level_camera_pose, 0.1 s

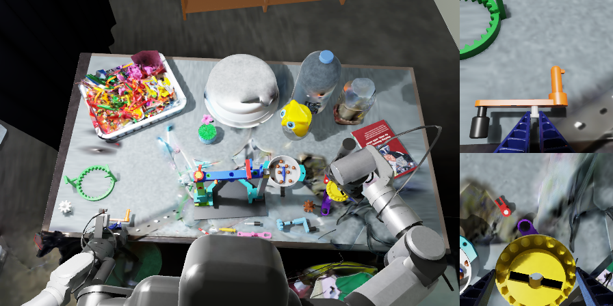R 396 1151 382, 19 97 15, 65 -1 -76, 82. L -372 1274 281, 7 70 71, 100 -3 -6, 11. Camera 1326, 2 91 40, 100 -2 0
R599788345519597515565499424082 L407819320507570571600497494011

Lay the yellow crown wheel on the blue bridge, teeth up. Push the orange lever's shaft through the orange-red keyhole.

R599786346519597515565499424067 L407819320507570571600497494000
